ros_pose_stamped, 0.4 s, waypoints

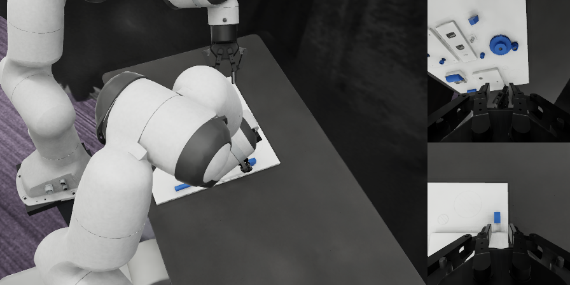R 466 55 43, 38 -2 -93, -4 -100 1, 32. L 509 283 157, -20 -56 -81, 94 -34 0, 35. Camera 86 -585 1140, 24 54 -80, 91 -41 0
right_pose: {position: {x: 0.4656, y: 0.0552, z: 0.0432}, orientation: {x: 0.981, y: -0.016, z: 0.192, w: 0.009}}
right_gripper: {position: 0.0318}
left_pose: {position: {x: 0.5091, y: 0.2834, z: 0.1569}, orientation: {x: 0.777, y: 0.547, z: -0.255, w: 0.179}}
left_gripper: {position: 0.0349}

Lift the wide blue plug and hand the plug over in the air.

right_pose: {position: {x: 0.4730, y: 0.0593, z: 0.0359}, orientation: {x: 0.981, y: -0.019, z: 0.192, w: 0.006}}
right_gripper: {position: 0.0319}
left_pose: {position: {x: 0.5089, y: 0.2832, z: 0.1570}, orientation: {x: 0.777, y: 0.547, z: -0.255, w: 0.179}}
